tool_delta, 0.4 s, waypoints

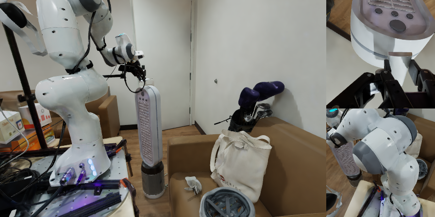R -164 143 1204, 25 83 49, -83 -8 55, 33. Camera 563, -1 30 95, 100 4 0

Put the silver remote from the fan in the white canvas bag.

R384403456499491450467
